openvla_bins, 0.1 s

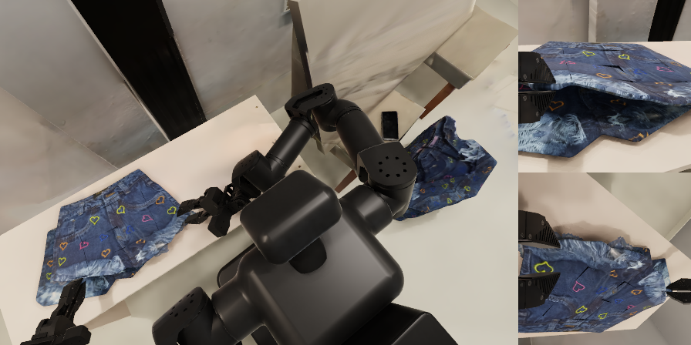R -245 143 959, -77 36 53, -61 -66 -44, 31. L -556 343 893, -10 -57 82, 23 78 58, 9. Camera 1038, 0 -32 -95

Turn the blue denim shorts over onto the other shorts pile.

128 128 128 128 128 128 103 128 128 128 128 129 128 0
